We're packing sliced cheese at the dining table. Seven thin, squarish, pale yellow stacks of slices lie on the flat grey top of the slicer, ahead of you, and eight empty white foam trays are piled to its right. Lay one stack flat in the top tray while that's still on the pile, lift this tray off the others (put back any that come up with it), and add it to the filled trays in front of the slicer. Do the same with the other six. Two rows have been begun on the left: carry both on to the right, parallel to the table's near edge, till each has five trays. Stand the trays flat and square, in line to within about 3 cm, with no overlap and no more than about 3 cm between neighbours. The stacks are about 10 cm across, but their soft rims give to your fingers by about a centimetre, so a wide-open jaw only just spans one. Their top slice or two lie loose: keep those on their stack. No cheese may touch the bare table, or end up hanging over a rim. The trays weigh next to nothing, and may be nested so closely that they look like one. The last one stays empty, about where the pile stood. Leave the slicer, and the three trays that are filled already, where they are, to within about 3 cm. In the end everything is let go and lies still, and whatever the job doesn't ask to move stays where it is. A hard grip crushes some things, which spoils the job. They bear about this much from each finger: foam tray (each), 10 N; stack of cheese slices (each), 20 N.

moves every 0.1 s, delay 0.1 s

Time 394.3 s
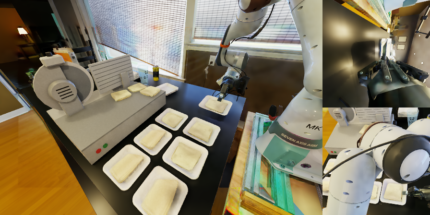C537 R584600393444538426476408470008e594478379

R500500502
hold
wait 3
R498508499502500498500
R496517498504500496500
R495524497506500495500
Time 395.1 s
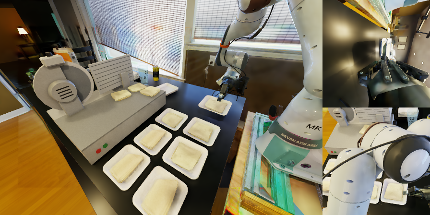C537 R584602394444540427476408469008e593479379

R494526494507499494500
R495523491506499495500
R496519491507499494500
R497515492507499494500
R498512493507500494500
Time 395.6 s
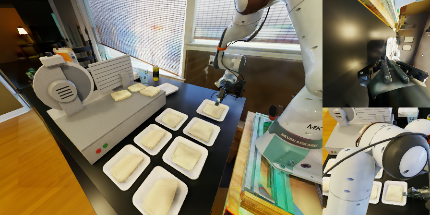C537 R583610394447548430471412463008e591480379

R498507494506500496500
R499505494506500496500
R500504494507500495500
R500505494508501495500
R499501494507501496500
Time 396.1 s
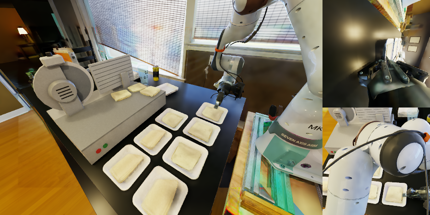C537 R583616394451555433466417457008e588479378

R498497493505501497500
R499495493504500498500
R499495494503500499500
R499495494
R499495494
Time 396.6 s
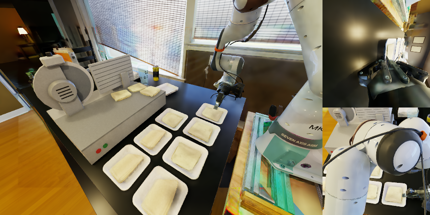C537 R582616394452558434465418455008e587478376

R499495495
R499495496
R499497498
hold
hold
